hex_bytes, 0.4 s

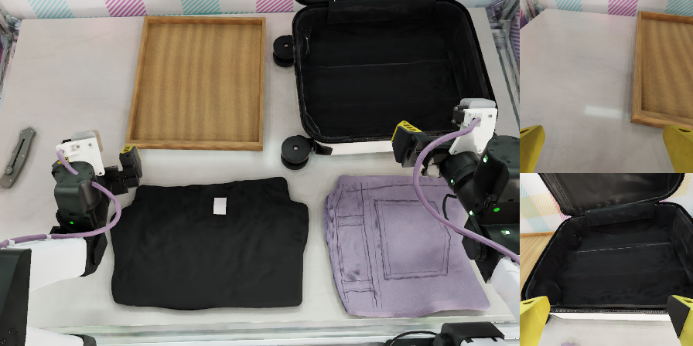R 278 674 368, -18 37 91, 98 16 13, 93. L -309 804 381, -14 44 89, 98 -3 17, 93. Camera 870, -1 92 39, 100 1 0

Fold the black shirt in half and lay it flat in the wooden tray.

80080080080080080000079A7CE5EA8056EC82324F
